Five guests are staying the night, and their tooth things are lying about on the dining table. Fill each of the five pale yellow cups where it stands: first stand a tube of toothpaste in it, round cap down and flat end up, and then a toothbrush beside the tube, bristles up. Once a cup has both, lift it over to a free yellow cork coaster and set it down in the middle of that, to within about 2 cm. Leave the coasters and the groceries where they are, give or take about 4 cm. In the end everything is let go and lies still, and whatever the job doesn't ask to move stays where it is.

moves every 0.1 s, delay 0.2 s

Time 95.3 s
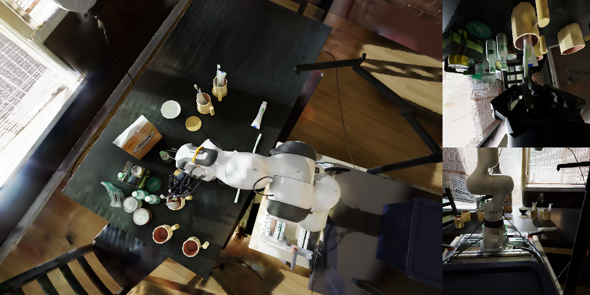C576 R439779257438548438566491426011e546657265

R495562500502498503490
R492562500501499503490
R489558501501499503490
R487544502501499503490
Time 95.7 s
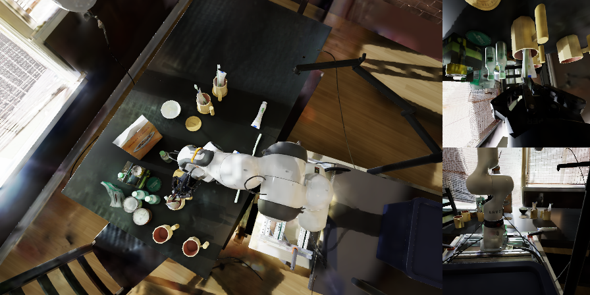C576 R441792256439550438568493427011e540661266

R487533503501499504490
R487520503500499504490
R487512502500500504490
R488508503500500504522
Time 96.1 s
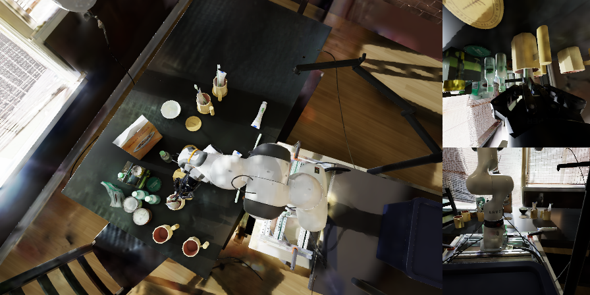C576 R441802256440550438568493427011e532667266

R490506503500500504522
R491507502500500504522
R491507502500500504512
R497506506
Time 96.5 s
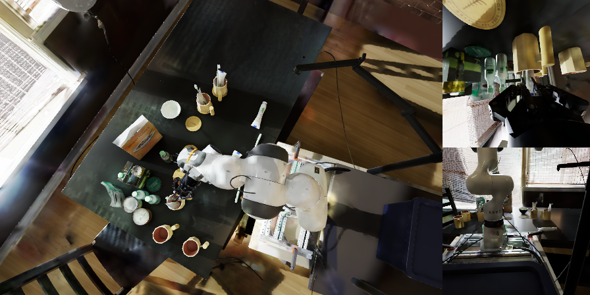C576 R440802257439550438569493427030e531668267

R504503509
R516496518e506494503
R526489524500500500500e515487504
R532486519504506494500
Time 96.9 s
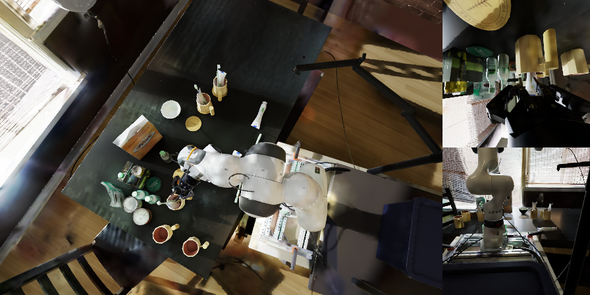C576 R440804259438548438568495427033e530669268

R535482510507512488500
R532483490512521481540
R527483474515528477540
R520491462514528479540
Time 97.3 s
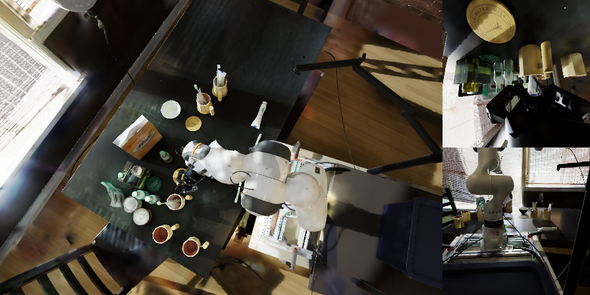C576 R445804267435556449560495420036e534665266

R515499461512526483540
R511506476508517489534
R506512492505510494525
R502510506504505497516
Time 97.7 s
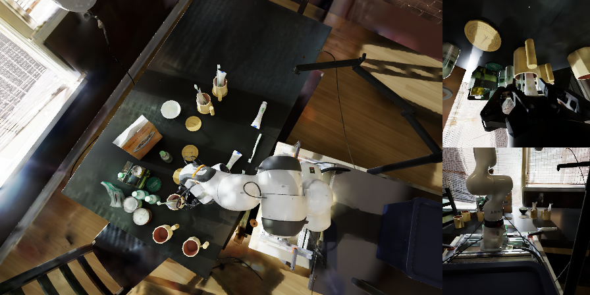C576 R448803254436572473536498407073e540660256

R501508512504503498506e495504493
R501505511503502498500e497503494
R501502508503501498500
R501500503
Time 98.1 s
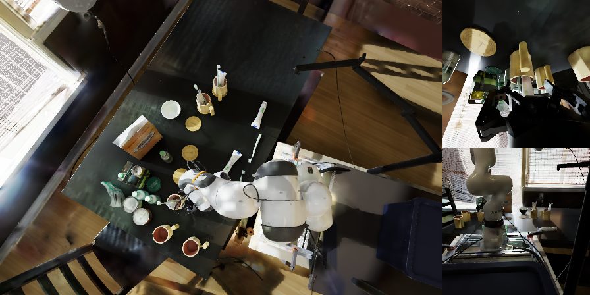C576 R448806255436573476533498406088e539661253

R502500502
R502500501
R503500502
R502500501
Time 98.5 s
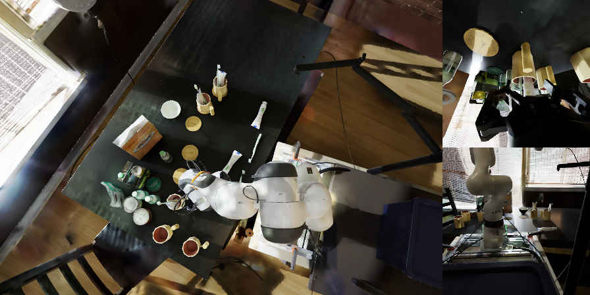C576 R448806255436574477533500406088e539661252

hold
hold
hold
hold
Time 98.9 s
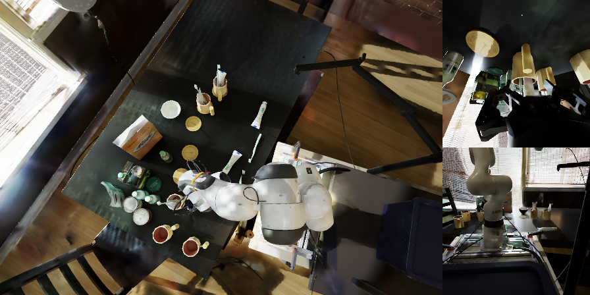C576 R448806255437575478533500406088e539661251

R499512501
R498524501
R493531500
R488534497e473525483
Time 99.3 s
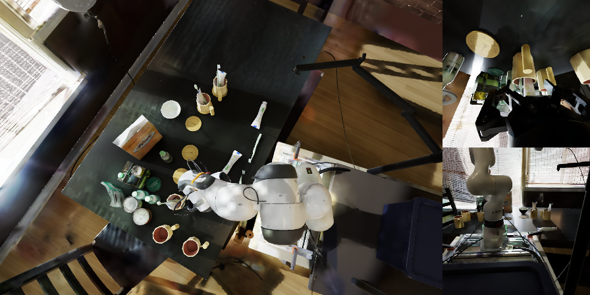C576 R449807256438575479532500405088e538662251

R481526494e476523481
R476517492
R473509489
R472503490
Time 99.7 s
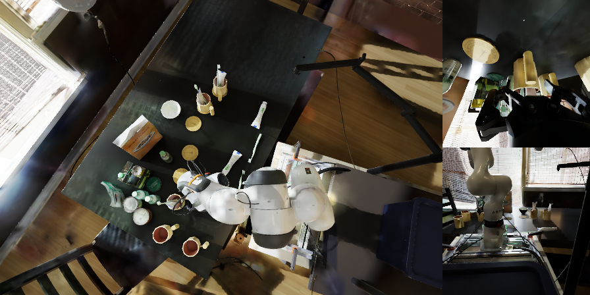C576 R446815255439576479532500405088e533667248

R476502493
R480503495e492511489
R485504496e493509489
R490504496
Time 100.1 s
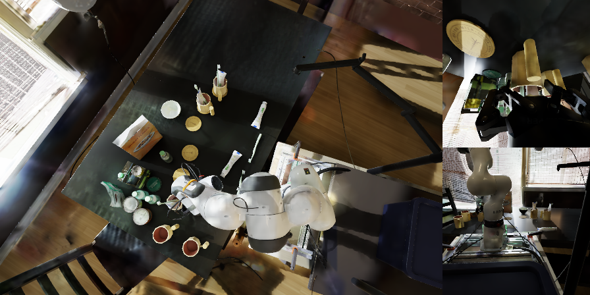C576 R438815252437574478532500405088e530670244

R494505497
R498505499
R499504501500500499460
R500504502500500499460
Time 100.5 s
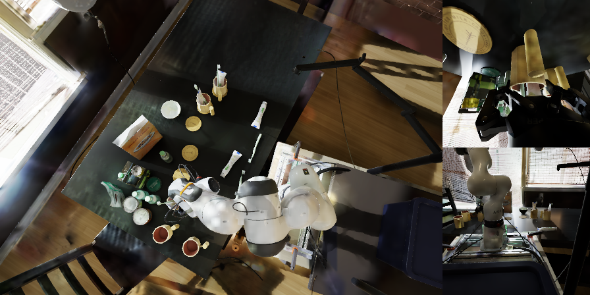C576 R436815251436574479532500405088e529671242

R500503501500500499460
R501503500500499499460
R501503500500499500460
R501503500500500500460
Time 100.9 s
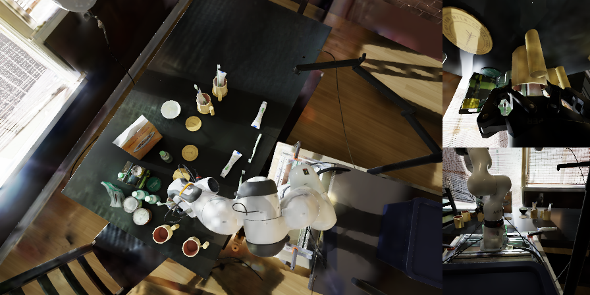C576 R436815251437574479532500405081e529672242

R501496500
R501488501
R505474507
R510461512
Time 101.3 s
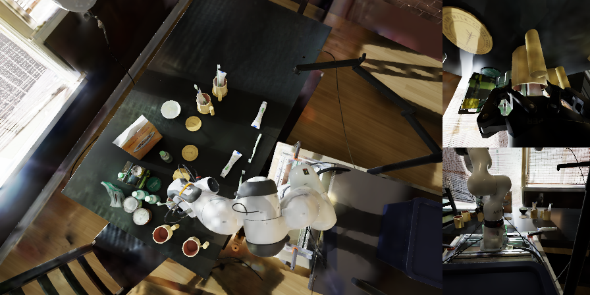C576 R435815251437575479532500405081e529671243

R523455531
R536451546
R548456564498504503490
R555461575497508503490
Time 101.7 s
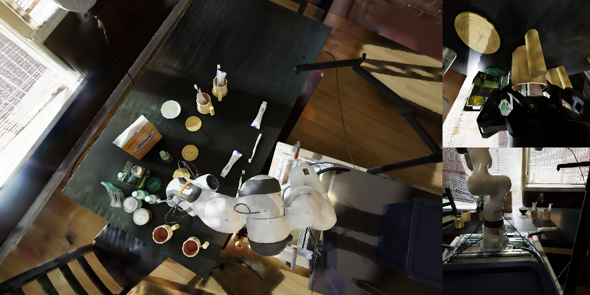C576 R440809262439577482531502405081e533667247

R551467579496516505490
R544471578495522506490
R530477579496527507490
R518481581497531507490
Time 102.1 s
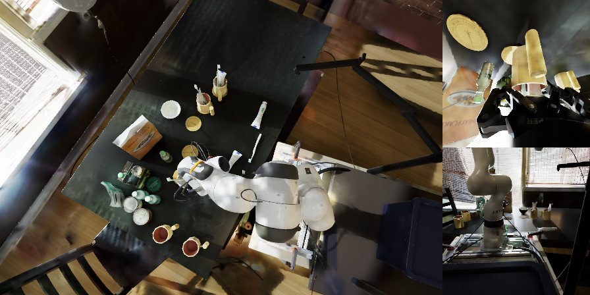C576 R453805287439579492516502401081e538661254

R506485585498533506490
R498488590499534505490
R491492595500536504490
R488496598500537503490e465529508
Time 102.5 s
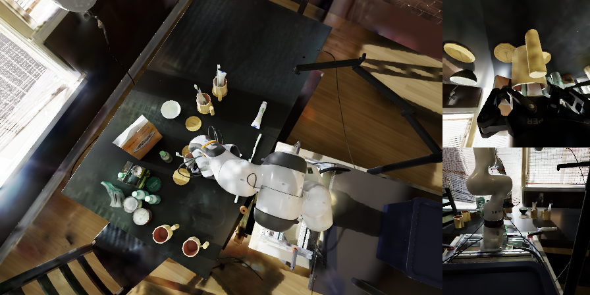C576 R458802313436576511483500401081e538661260

R488500599500536502490e460536510
R489503599500535501490
R490509596501528501490
R492513594501522501490
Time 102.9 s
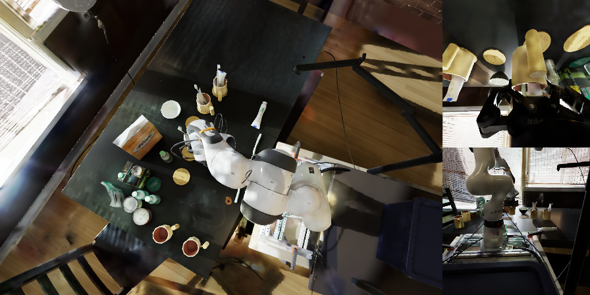C576 R456800342443575533450500414081e531668264

R495520577500514501490
R496525561499508501490
R496524538499504501490e485529522
R495520521e488523511
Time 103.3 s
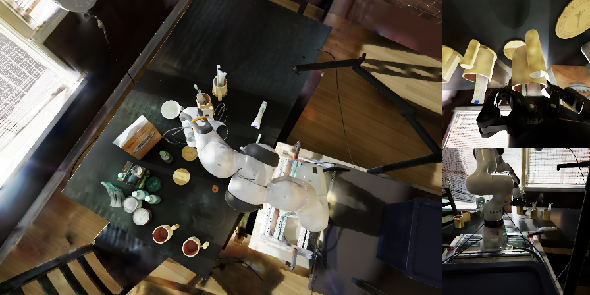C576 R456805367450575543435501424081e522679271

R492513508
R491506503
R492499502
R493495502500499503490
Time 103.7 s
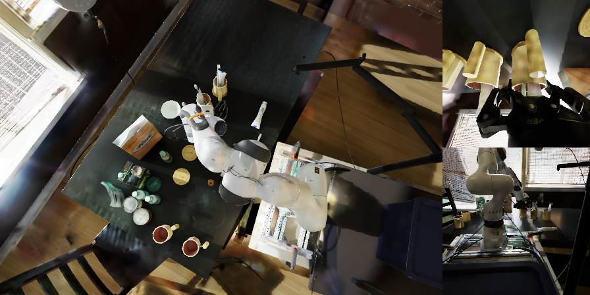C576 R456812371452576544434502425081e518686275

R495493502500499503490
R496493502500499503490
R496493502500499503490
R496493502500499503490
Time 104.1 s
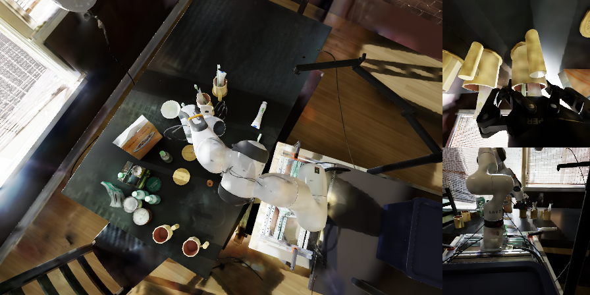C576 R455812371452576544434502425081e518687275

R497494501
R498495500
R499496499
R500497498
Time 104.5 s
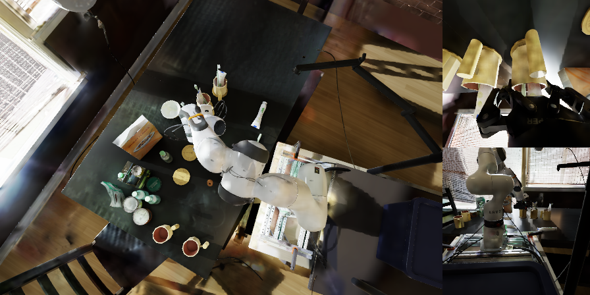C576 R454812372450575544434501425081e518687275

R500497498
R500497498
R501497499
R501497499
R502498499
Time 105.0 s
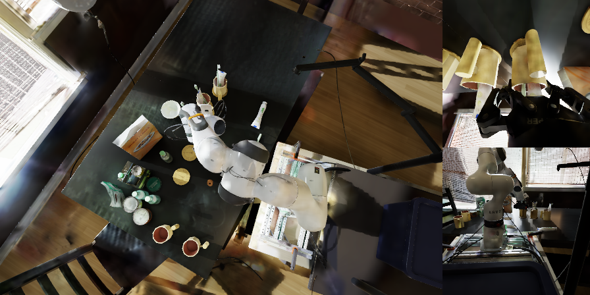C576 R454811372450575544434500424081e518687275

R502500499
R503500499
R502501499
hold
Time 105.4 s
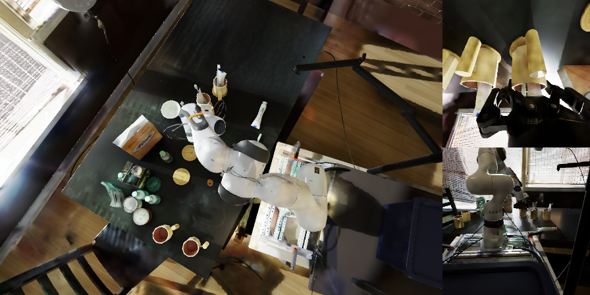C576 R454811372450574544434500425081e518686275

hold
hold
hold
R500505499
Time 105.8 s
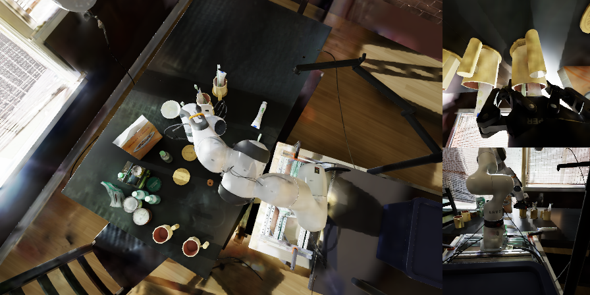C576 R454811372450575544434500425081e518686275

R500510499
R500512500
R500513501
R500511502
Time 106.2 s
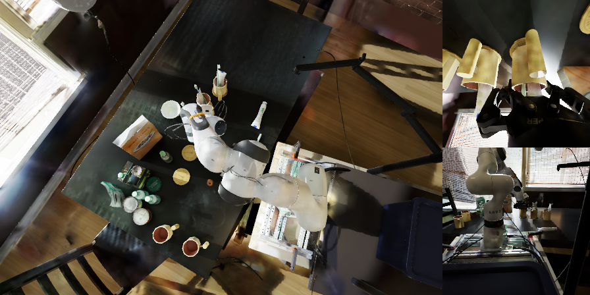C576 R455811372449574544434500425081e518686275

R500510502
R499509503500500499514
R499509503500500499508
R499503503500500499508
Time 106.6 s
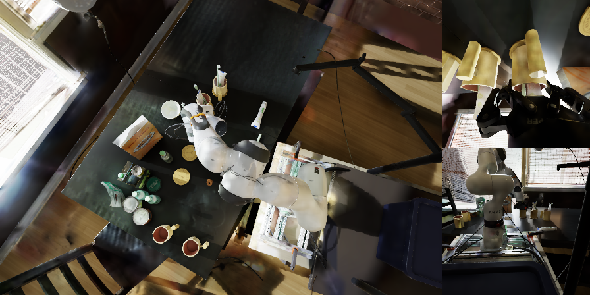C576 R455812371449574543434499424081e518686275

R499497503
R500491502
R502484501
R511483492
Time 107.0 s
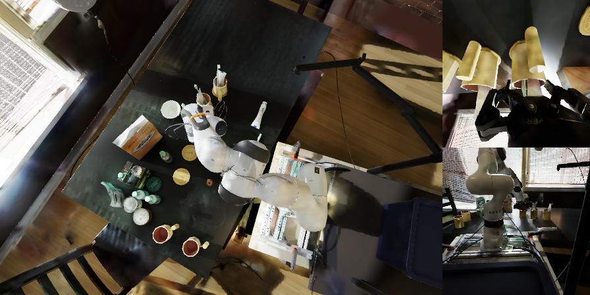C576 R454811371449574543434499424088e519685275

R522484484499502498500
R539498467497506495500
R551510452495511493500
R566521445491520490473e502488464
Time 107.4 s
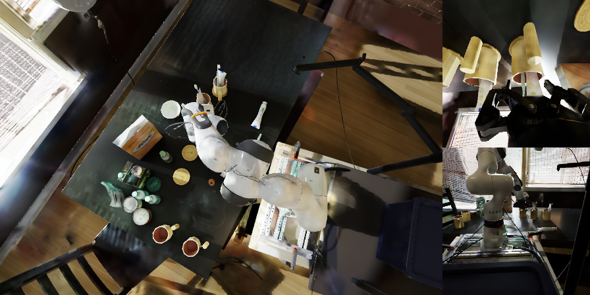C576 R457807369449574544433498425088e520682272

R577527445488528487473e500493469
R585523463487534486476
R589516482488537487486
R591505507489539489500
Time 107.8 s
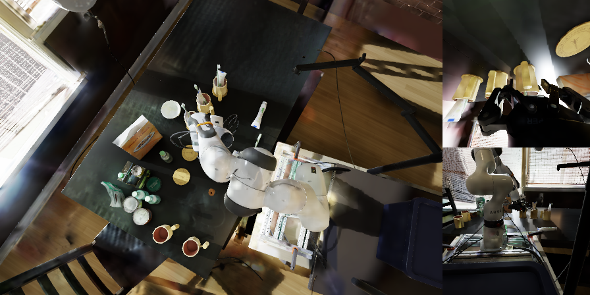C576 R478814353468583545418500442066e522678268

R593497526490541491500
R593489539491542496500
R590483547493541499500
R587481545495541502500
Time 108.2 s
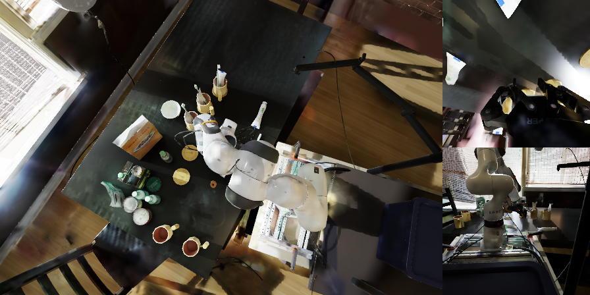C576 R506818356496590543403507476062e526677277

R585482540496540504500
R583486533496537505500e551488550
R581490528495533505500e555490548
R572497522496525504500
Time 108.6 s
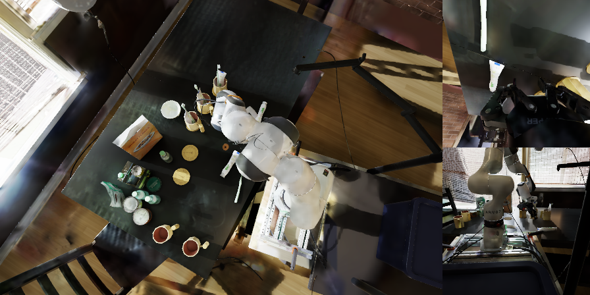C576 R533813370509592537401503515062e539673295

R566502519497519503500
R546507512498511501500
R526513505499505500500
R509512501
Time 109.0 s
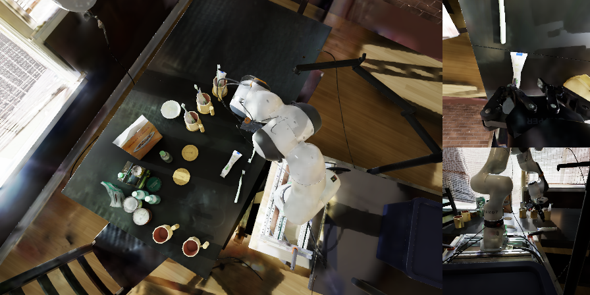C576 R555812377512594532407499537062e551671305

R500510498
R500509498
R501508500
R502507500
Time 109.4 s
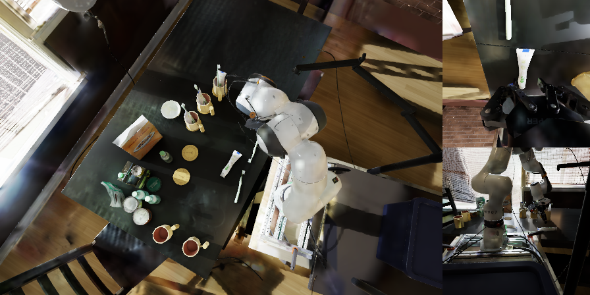C576 R557813377511594532408498538062e554671307

R503507500
R502507500
R501506500
R500505500
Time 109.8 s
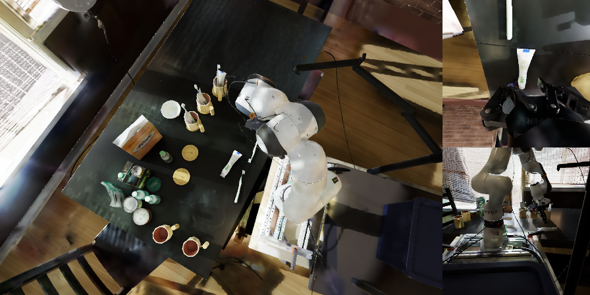C576 R557814377512594532407499537062e553671307

R500502501
R500500502
R500498503
R500498503
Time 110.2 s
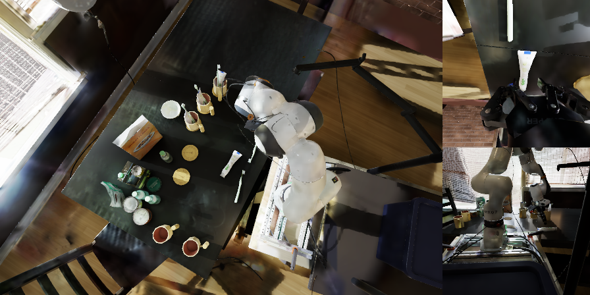C576 R557816377513594531407500538062e552672308

R500498503
R500498502
R501498502
R501499501
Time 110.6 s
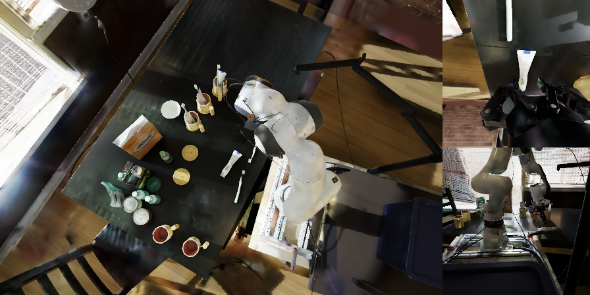C576 R557815377513594532407500538062e552673308

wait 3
R502509500
R502518500
R501536500
R501552501
R500551500
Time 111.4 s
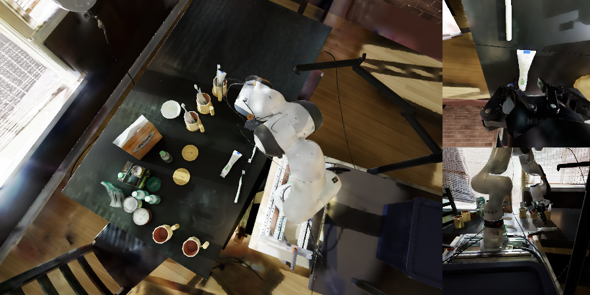C576 R557818378512594532408499538062e550675309

R499544500
R498527501
R497513503
R497504504
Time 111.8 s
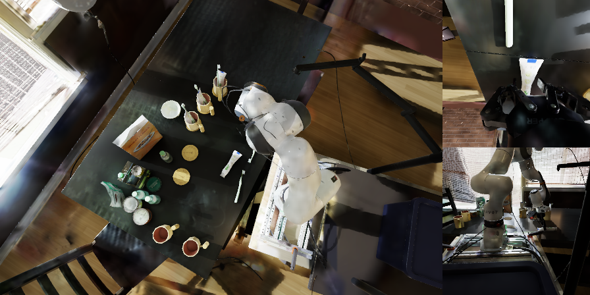C576 R558831376512594530407500538062e546682312

R498500504
R499500503501501500460
R498501501500501500460
R498502499500501500460
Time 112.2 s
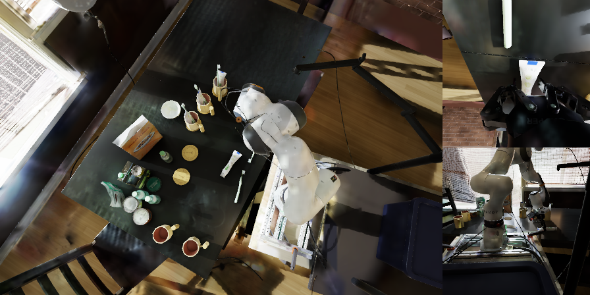C576 R558832378513594531407500538059e544684312

R499503498500500500460
R500502498500500500462
R500503498500500500470
R500494497499500500474
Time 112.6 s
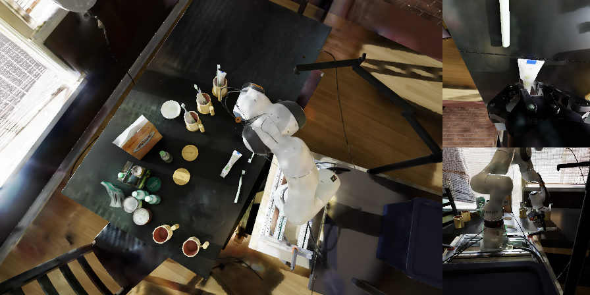C576 R557831378513594532408500538027e544684312

R500485497499500500474
R492468488499500501474
R484451479
R465442457500499505490
R448439438502498510490
